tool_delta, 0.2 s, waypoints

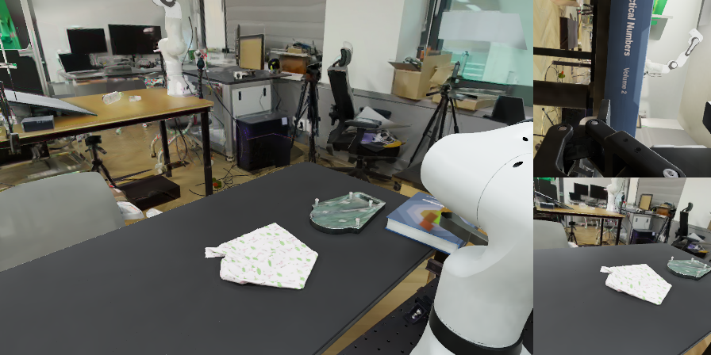R 630 529 828, -72 1 69, -6 -100 -5, 86. Camera 580, 0 41 91, 100 0 0

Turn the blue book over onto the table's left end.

R511476504499501507501
